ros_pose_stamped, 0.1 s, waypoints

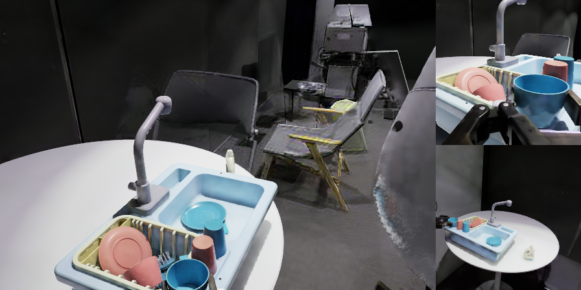R 533 205 127, 63 -78 0, -78 -63 0, 55. Camera 344 479 497, 42 -80 -43, -89 -46 0
pose: {position: {x: 0.5327, y: 0.2045, z: 0.1269}, orientation: {x: 0.639, y: -0.304, z: 0.637, w: 0.304}}
gripper: {position: 0.0548}

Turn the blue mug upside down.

pose: {position: {x: 0.5325, y: 0.2043, z: 0.1262}, orientation: {x: 0.637, y: -0.305, z: 0.638, w: 0.307}}
gripper: {position: 0.0152}
